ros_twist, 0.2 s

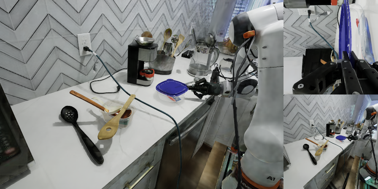R 375 -306 74, 86 50 -5, -6 -1 -100, 9. Camera 162 513 496, 47 -71 -52, -81 -58 7

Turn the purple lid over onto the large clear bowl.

twist: {linear: {x: 0.002, y: -0.003, z: 0.002}, angular: {x: 0.00, y: 0.00, z: 0.00}}
gripper: {position: 0.000}
